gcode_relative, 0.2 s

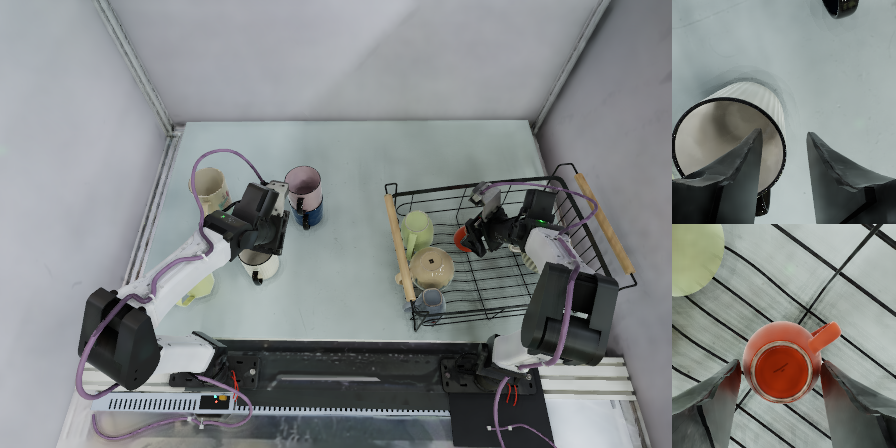R 326 -303 72, 56 53 -64, 70 -71 3, 56. L 273 179 116, 53 -14 -84, -23 -97 2, 31. Camera -174 -3 966, 51 4 -86, 2 -100 -3

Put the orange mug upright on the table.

T1 G91 G1 X-1.4 Y1.8 Z25.0 A0.6 B0.4 C-0.1 S39.6
T2 G91 G1 X-0.9 Y-9.3 Z19.0 A-1.0 B-6.3 C-3.8 S31.9
